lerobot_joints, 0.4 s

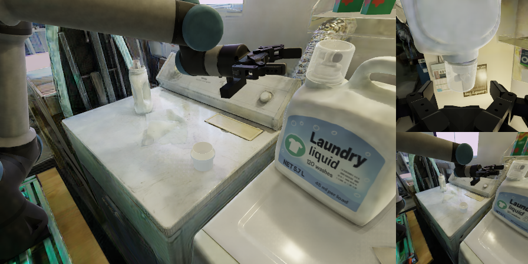R joints -211 -69 82 -25 -219 -2, 580 -410 309, 13 -98 13, 98 15 13, 84. Camera 153 -600 421, 56 63 -54, 73 -68 -4
{"j1.pos": -210.6, "j2.pos": -68.8, "j3.pos": 81.7, "j4.pos": -24.8, "j5.pos": -219.0, "j6.pos": -2.1, "grip.pos": 99}

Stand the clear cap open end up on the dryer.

{"j1.pos": -213.6, "j2.pos": -66.2, "j3.pos": 77.4, "j4.pos": -22.6, "j5.pos": -221.7, "j6.pos": -1.0, "grip.pos": 100}
